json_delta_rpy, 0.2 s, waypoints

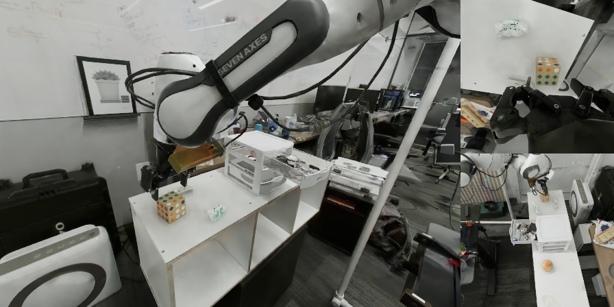R 698 364 383, 17 4 -99, -22 98 0, 88. Camera 267 523 687, 70 -60 -38, -63 -77 6

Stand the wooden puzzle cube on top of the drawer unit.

{"arm": {"position": {"x": 1.3, "y": -1.3, "z": -14.0}, "rotation": {"roll": -0.1, "pitch": 0.0, "yaw": 0.2}}}
